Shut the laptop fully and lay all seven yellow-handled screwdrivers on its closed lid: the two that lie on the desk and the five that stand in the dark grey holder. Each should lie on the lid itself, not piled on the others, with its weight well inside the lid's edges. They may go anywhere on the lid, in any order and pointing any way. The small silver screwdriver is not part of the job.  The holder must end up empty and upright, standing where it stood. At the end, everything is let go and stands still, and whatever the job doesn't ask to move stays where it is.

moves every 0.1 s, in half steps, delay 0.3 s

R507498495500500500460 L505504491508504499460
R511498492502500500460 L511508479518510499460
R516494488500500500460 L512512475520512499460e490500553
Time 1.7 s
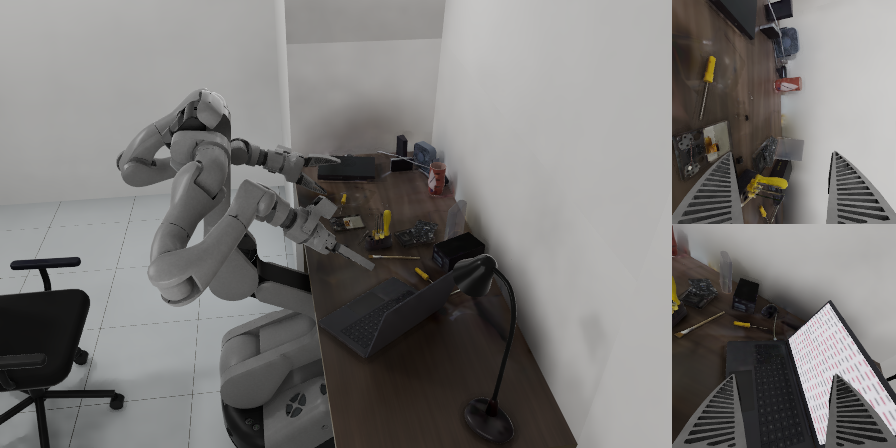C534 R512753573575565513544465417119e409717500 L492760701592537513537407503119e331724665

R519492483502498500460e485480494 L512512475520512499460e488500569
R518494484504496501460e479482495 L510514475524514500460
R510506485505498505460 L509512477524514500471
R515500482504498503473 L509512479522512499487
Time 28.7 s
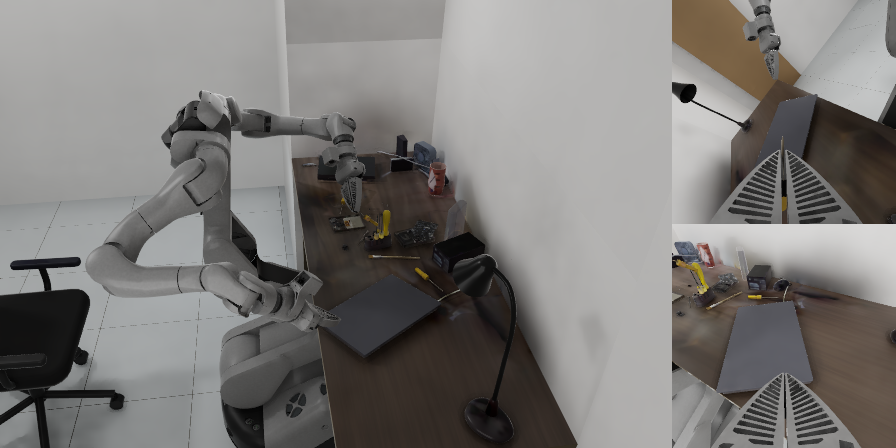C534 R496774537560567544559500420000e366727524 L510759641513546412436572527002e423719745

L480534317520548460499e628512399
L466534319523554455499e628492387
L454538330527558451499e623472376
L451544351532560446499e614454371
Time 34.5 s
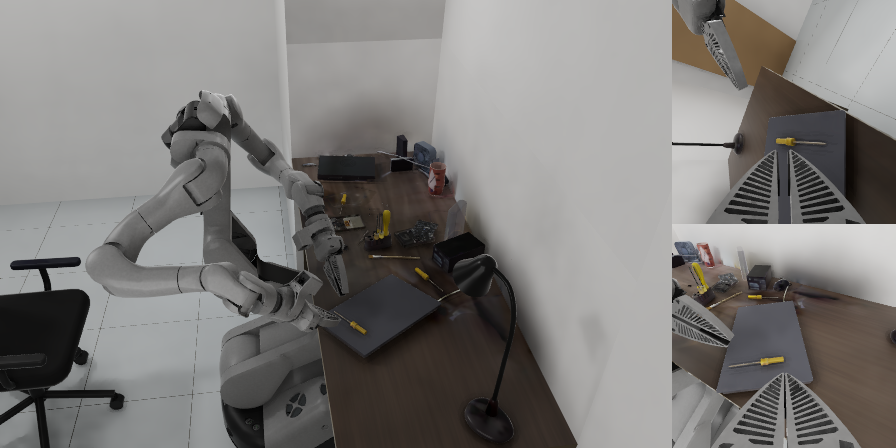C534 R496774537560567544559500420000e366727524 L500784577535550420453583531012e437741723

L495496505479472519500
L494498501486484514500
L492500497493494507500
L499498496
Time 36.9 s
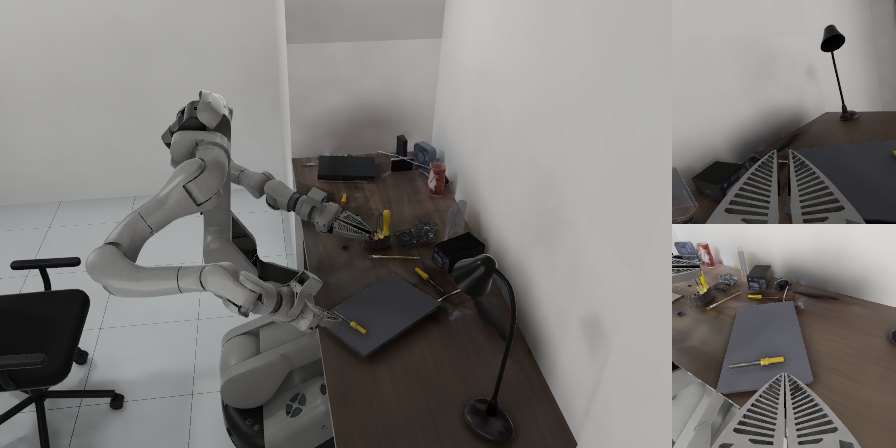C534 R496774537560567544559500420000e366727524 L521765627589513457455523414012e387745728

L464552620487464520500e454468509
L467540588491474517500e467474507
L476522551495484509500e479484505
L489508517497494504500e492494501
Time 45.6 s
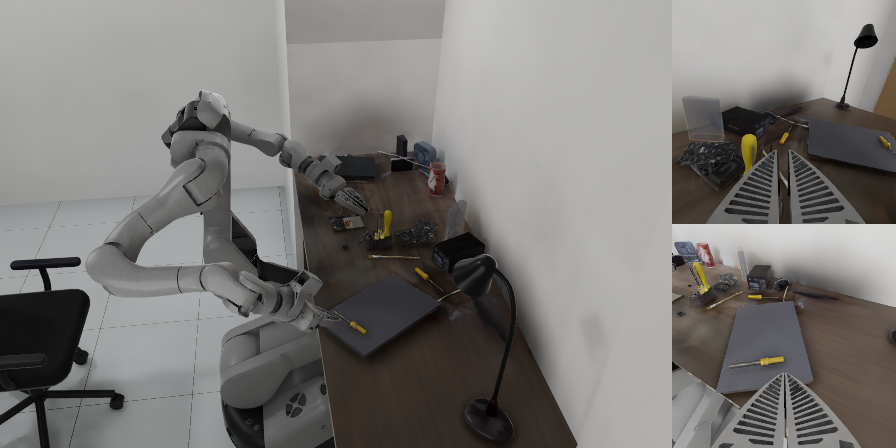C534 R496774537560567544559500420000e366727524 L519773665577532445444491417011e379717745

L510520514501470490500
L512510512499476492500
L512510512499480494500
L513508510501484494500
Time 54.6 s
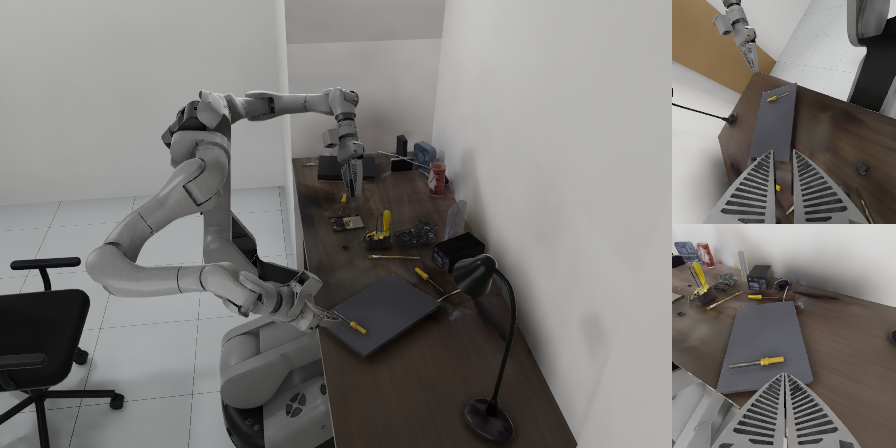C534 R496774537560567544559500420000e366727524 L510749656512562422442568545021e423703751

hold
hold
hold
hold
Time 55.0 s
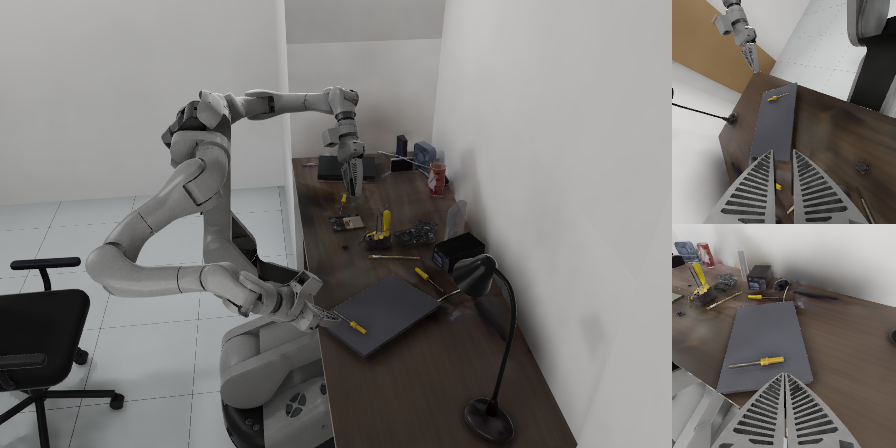C534 R496774537560567544559500420000e366727524 L510749656512562422442568545021e423702751

L500498498496498501500e498502500
L501498490489494506500e492508499
L506498485482484514500e484516500
L515498482475474521500e472524500
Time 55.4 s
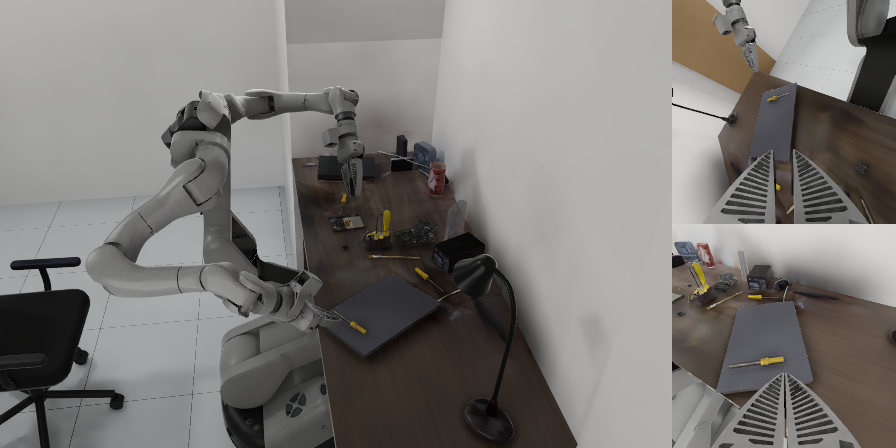C534 R496774537560567544559500420000e366727524 L510748655512561422442568545021e423702751

L515506482470468526500e464530499
L522516491467462532500e456532500
L526530504464458537500e448532498
L529548520466452539500e442528498
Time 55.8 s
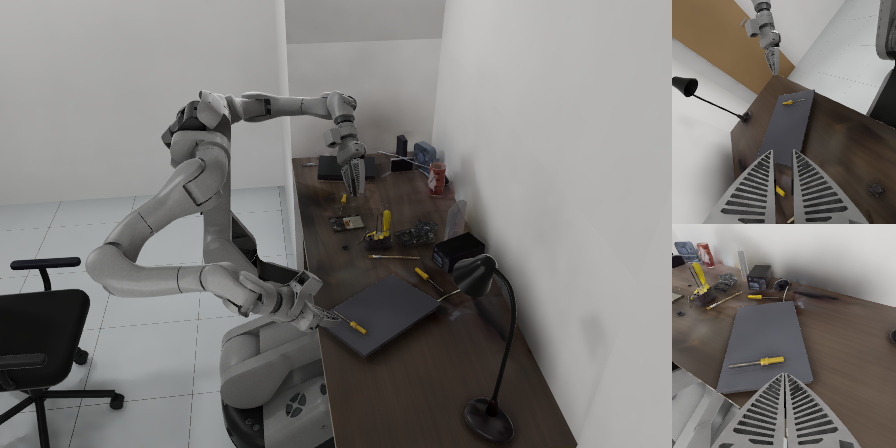C534 R496774537560567544559500420000e366727524 L512746652517551416431568527021e419705751

L531566539470448542500e436522497
L522590554473446547500e432516496
L512610568479446547500e432510496
L497626578485448548500e434502496
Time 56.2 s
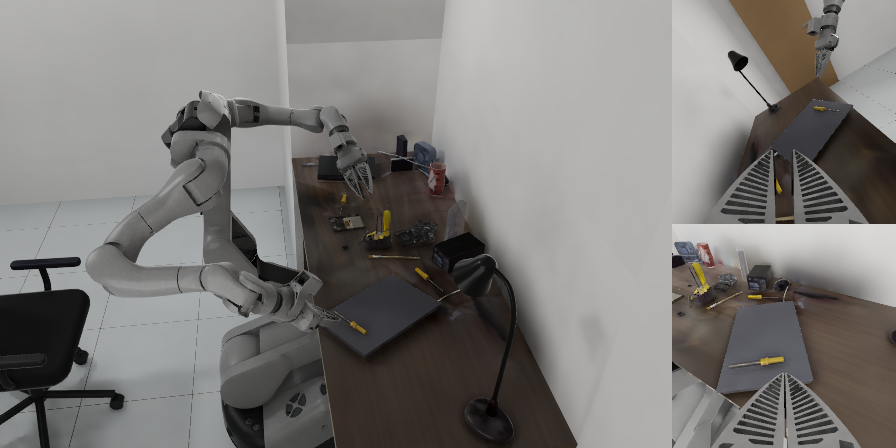C534 R496774537560567544559500420000e366727524 L520749655535535413415552487021e409710751

L480634582489450545500e438496497
L466634580494456542500e444492496
L453626572498464540500e454490497
L452606564501470535500e462488496
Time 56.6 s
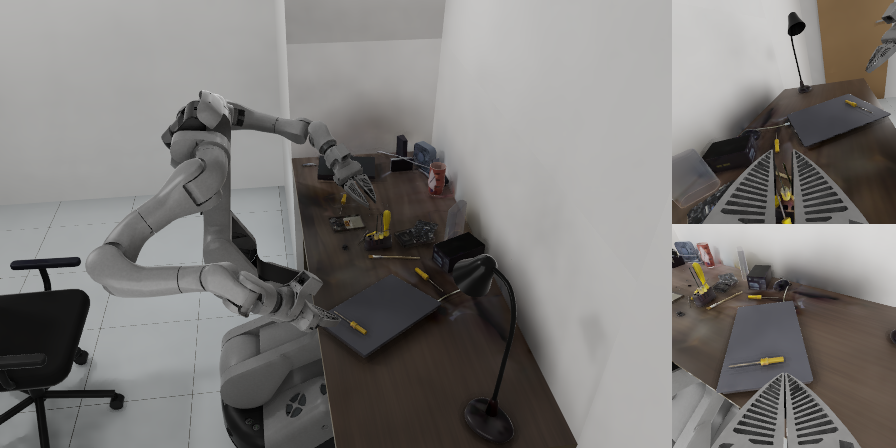C534 R496774537560567544559500420000e366727524 L524767670556537426417522449021e396711750

L459582547500478524500e472490498
L470552528500488516500e482496497
L486524514501494508500e492498499
L495508505
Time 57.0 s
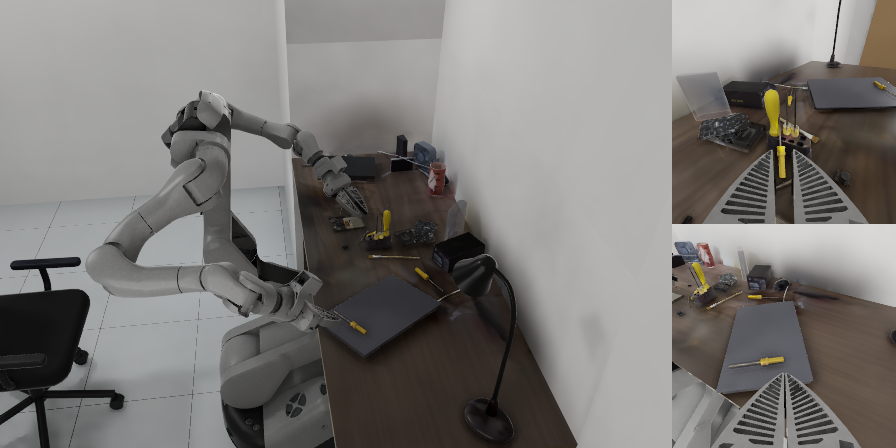C534 R496774537560567544559500420000e366727524 L517788683562550439429503430021e388709750

L498502502
hold
L499502504
L499502504
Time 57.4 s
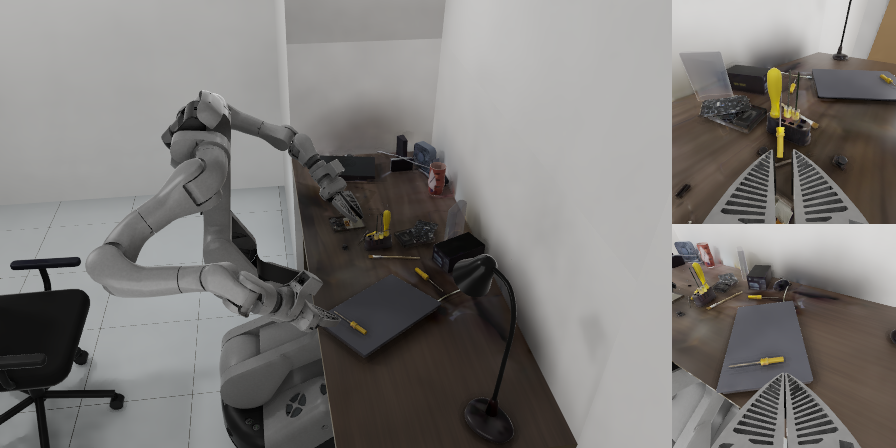C534 R496774537560567544559500420000e366727524 L515793686562553442432500427021e386709750

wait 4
L506506499e504508499
L520520491e517524496
L537534481e533542493
L556534474501500496500e548550491
L565528467501502494500e558548490
L563516467503504492500e556540490
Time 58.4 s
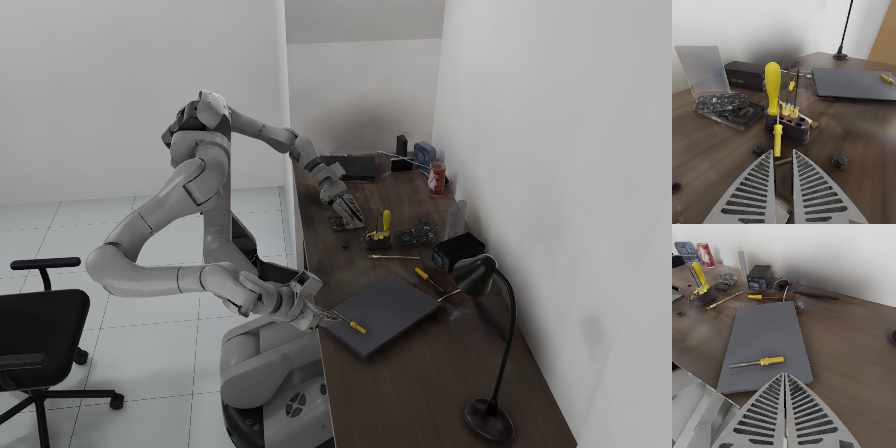C534 R496774537560567544559500420000e366727524 L516797683561553441432497427021e389712749

L552500477505504493500e541524494
L529496494505502495500e521510497
L512500504
L501506504
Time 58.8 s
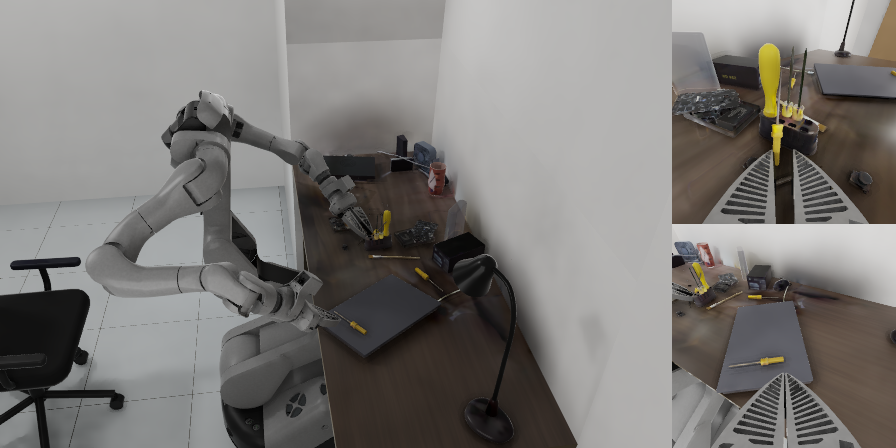C534 R496774537560567544559500420000e366727524 L524803675560552440431497428021e398720747

L501506504
L501504504
hold
hold
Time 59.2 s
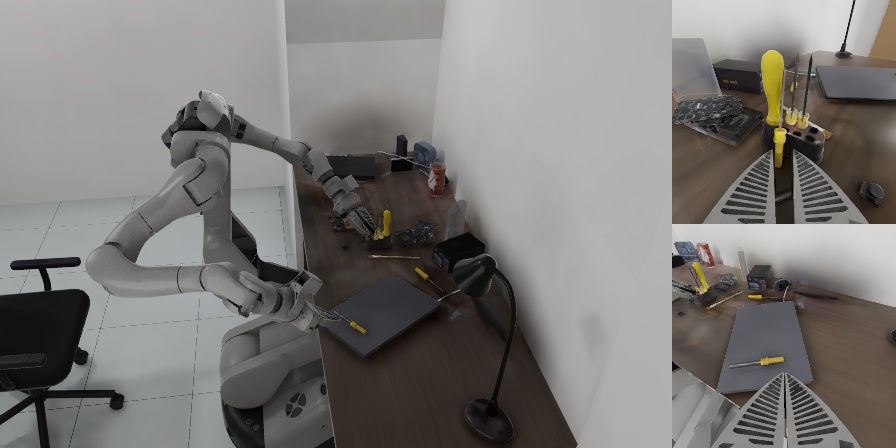C534 R496774537560567544559500420000e366727524 L527803675561552440430499428021e400721747

hold
L502500500500510502500
L504498501497518504500
L517490507496524501500
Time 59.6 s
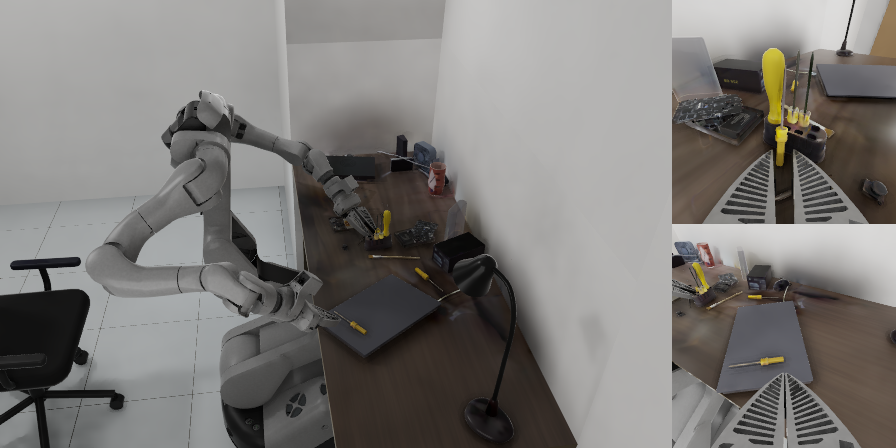C534 R496774537560567544559500420000e366727524 L527803675561552441430500428021e401721747

L520488503496528501500
L524484501496528501500
L525480498496528499500
L522482499496518497500
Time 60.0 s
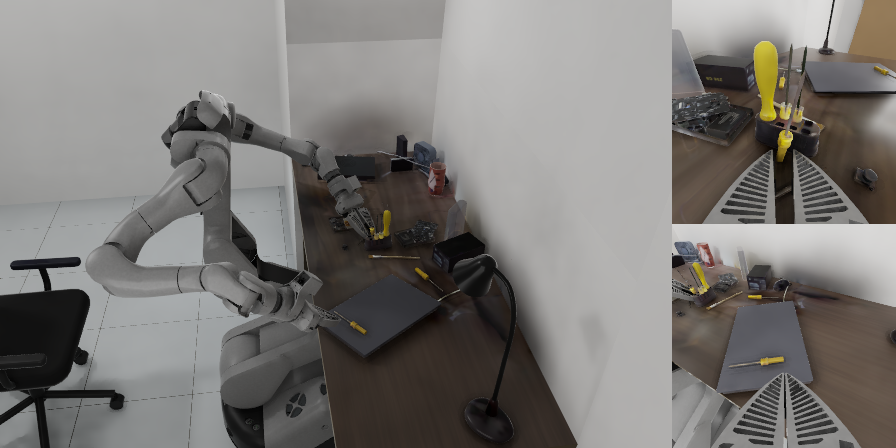C534 R496774537560567544559500420000e366727524 L526805674550553431420496440021e407722746

L521484497496514499500
L511494494498518502500
L515490494498514500500
L515488496498506498500
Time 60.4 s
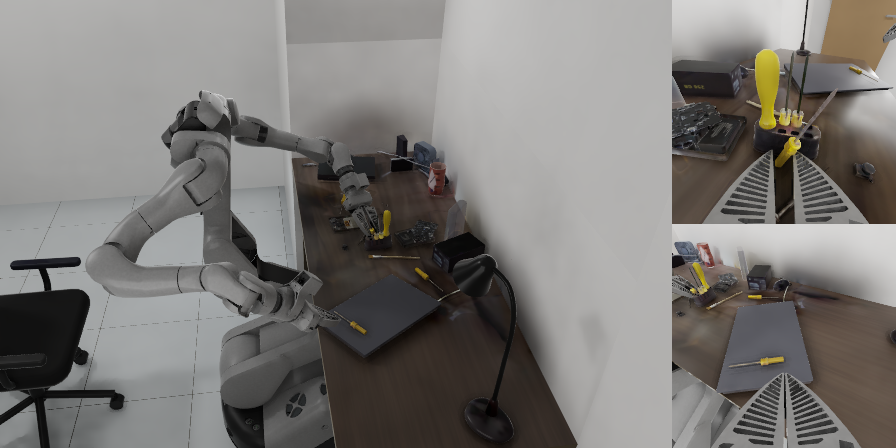C534 R496774537560567544559500420000e366727524 L528803674536552422411493454021e419724744

L507494497
Le510490501
Le508490503
L505490505
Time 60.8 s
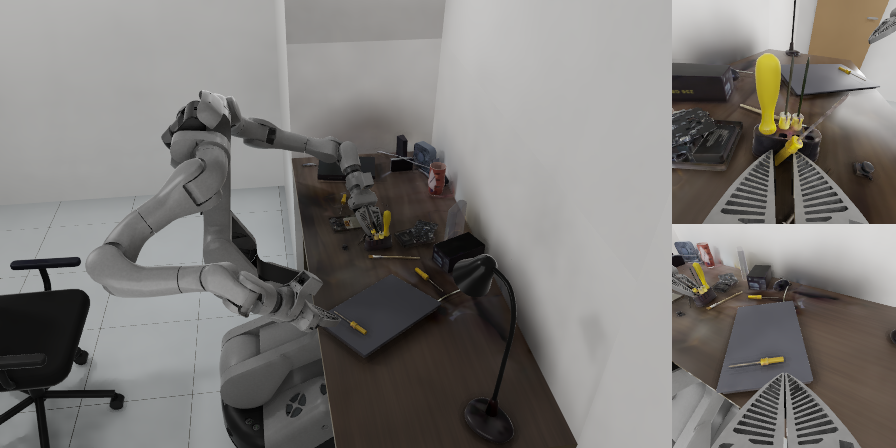C534 R496774537560567544559500420000e366727524 L530802673530551419408493461021e425725742

L506492501
hold
hold
hold
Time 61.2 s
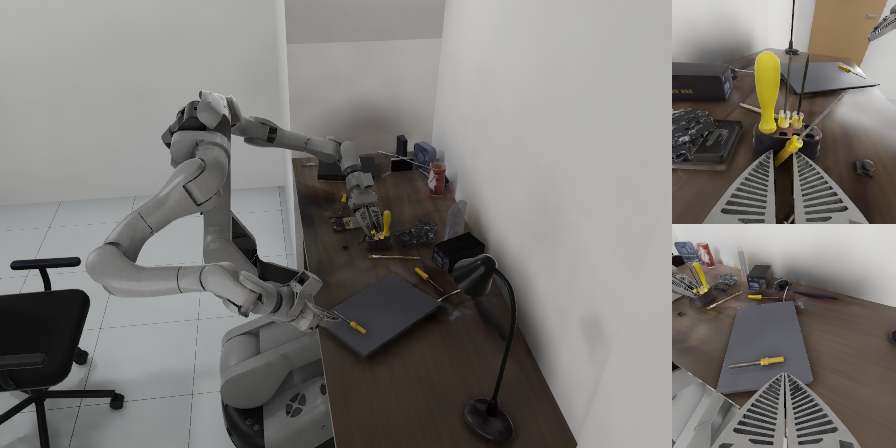C534 R496774537560567544559500420000e366727524 L530803673530552420408493462021e426724742

hold
hold
hold
hold
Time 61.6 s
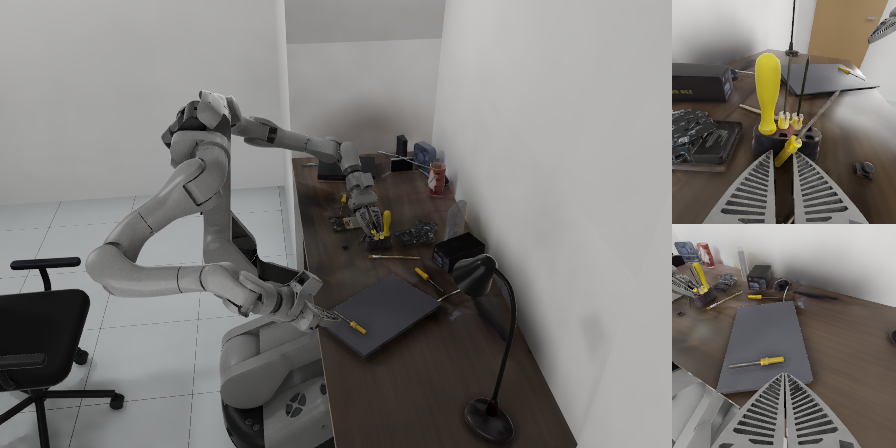C534 R496774537560567544559500420000e366727524 L530802673530551419408493461021e426724742

L501500504
L503500507
L501496504
L502492502498502498500
L502488500497504495500e512488502
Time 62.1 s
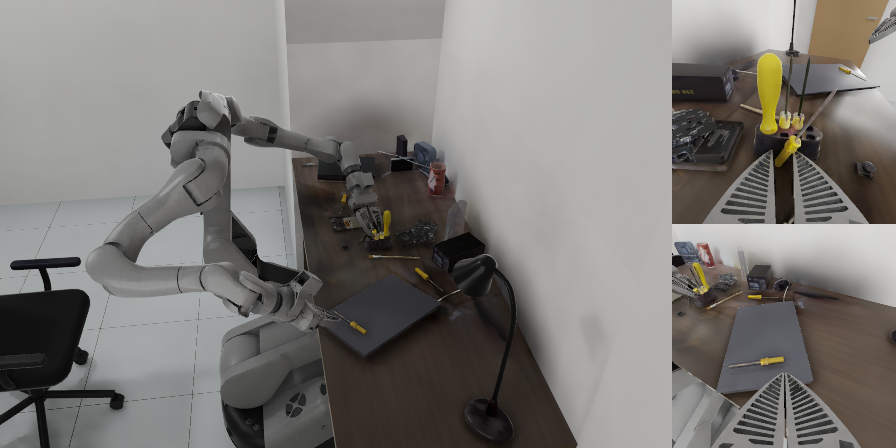C534 R496774537560567544559500420000e366727524 L530802673530551419408493461021e426724742

L502486498495504495500e512488504
L508482503497502493500
L504482499497502492500
L501484494495504491500
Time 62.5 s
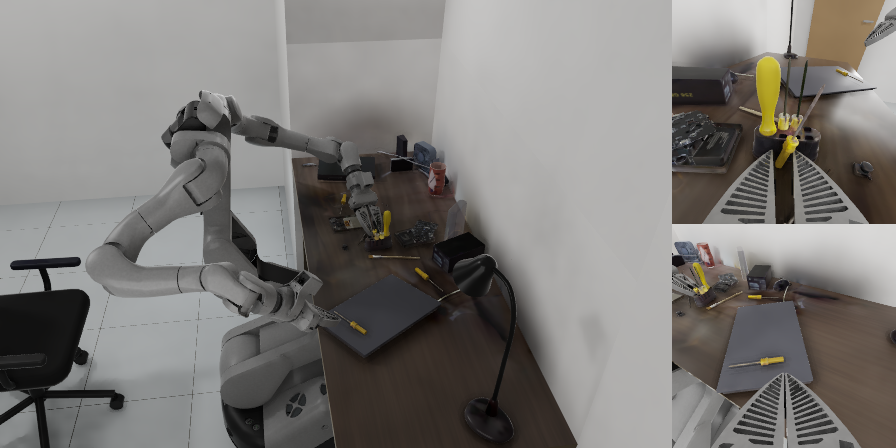C534 R496774537560567544559500420000e366727524 L530801673529549418407493463021e427723742

L501484494495502493500
L501484490495502493500
L501486490495502493500e508492501
L503488490e512486504
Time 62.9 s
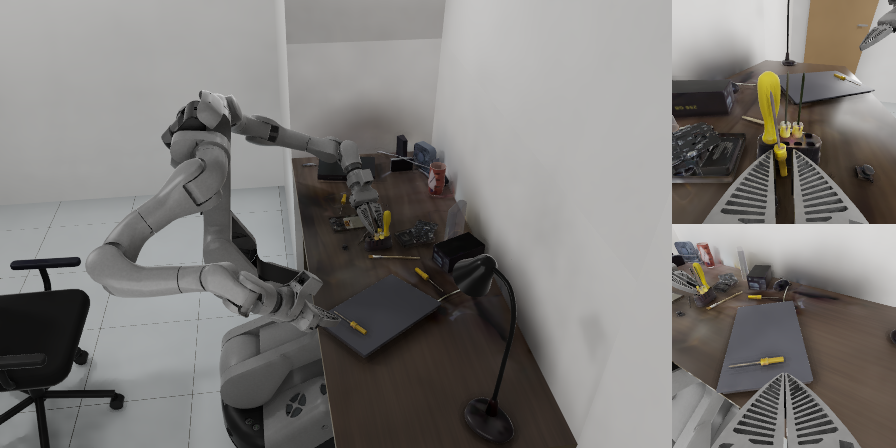C534 R496774537560567544559500420000e366727524 L531798673531545416407498464021e428723742

L508488499
L507488497
L499496496
hold
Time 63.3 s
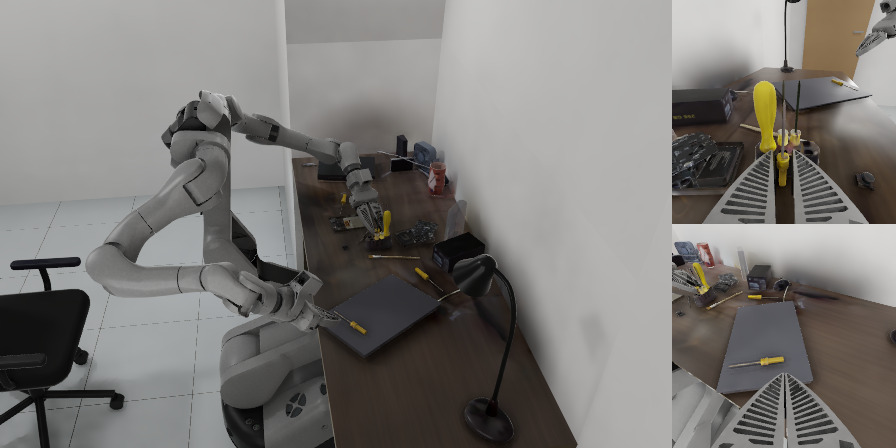C534 R496774537560567544559500420000e366727524 L531796671531542415406499465021e429722743

hold
hold
L498500498500502502479
L500498498500502500479
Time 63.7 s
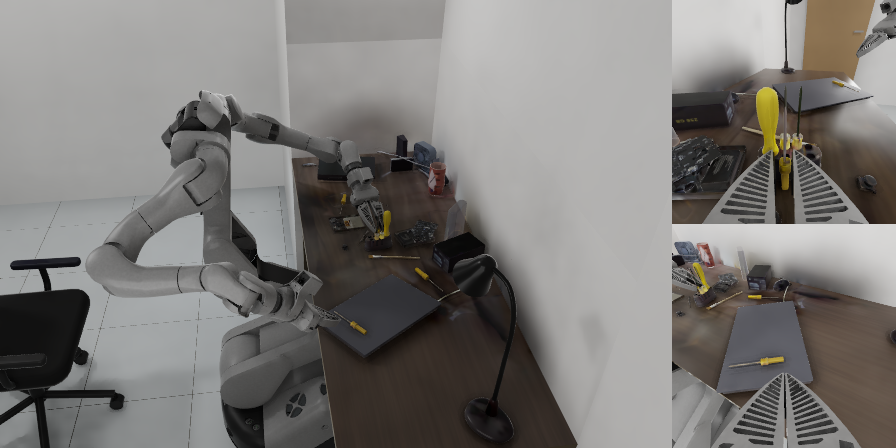C534 R496774537560567544559500420000e366727524 L532795671532542415406500465021e429721743

L500494500500500500489
L496490501500500500489
L495484505500500500489
L495480507
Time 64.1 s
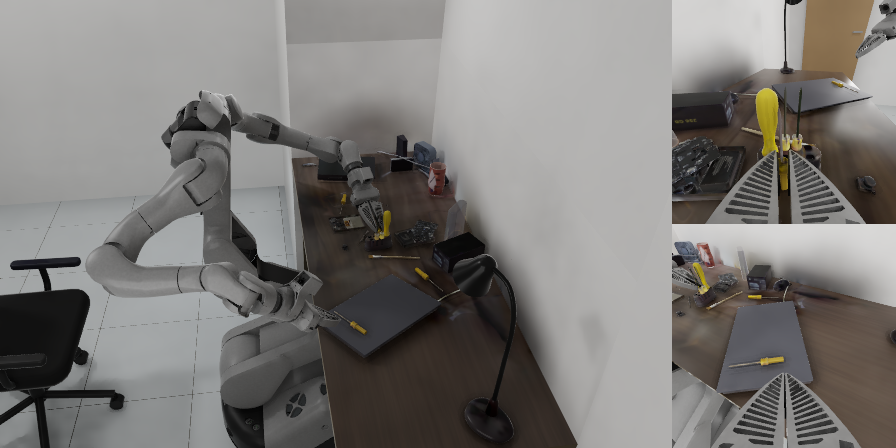C534 R496774537560567544559500420000e366727524 L532794671531542415406500466012e429721743

L494476511e496472514
L494476513e496470516
L500470516
L501468510
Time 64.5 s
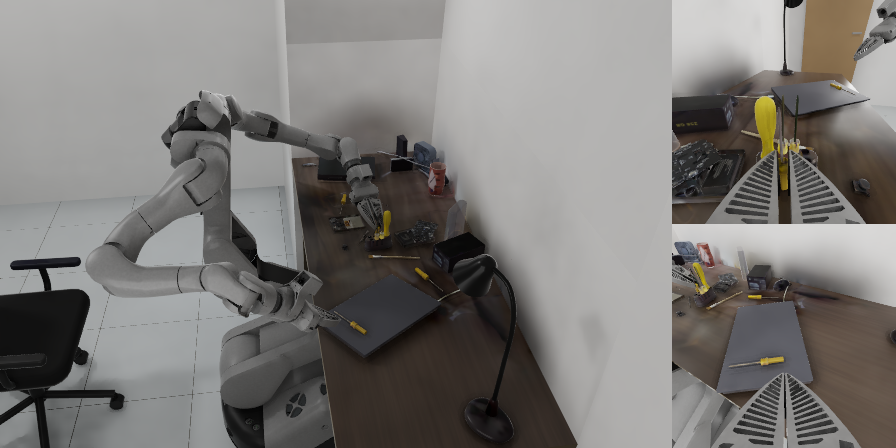C534 R496774537560567544559500420000e366727524 L530791671531542414406499466012e428719744

L499468510
L499466508
L501472506507504495490
L506480503514508490490
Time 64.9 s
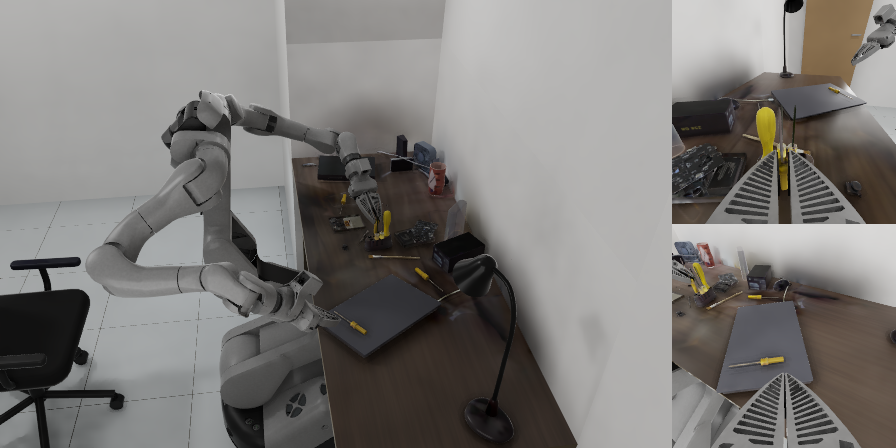C534 R496774537560567544559500420000e366727524 L530786673531542415406500466012e426714747

L510478503523514483490
L512474504527516480490
L514468502527518480490
L516468504527518480490
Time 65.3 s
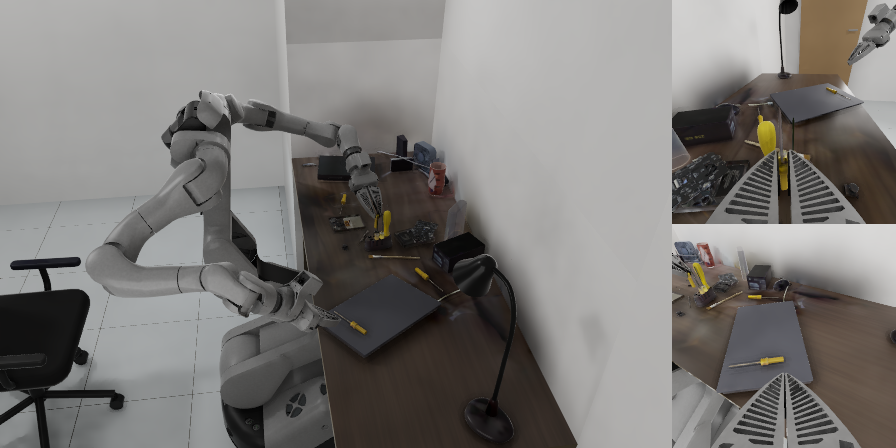C534 R496774537560567544559500420000e366727524 L530781674530545416405505469012e426710748

L514468504528518478490e513464506
L512470504528518478490e511464506
L517466507528518478490
L516468504528518478490
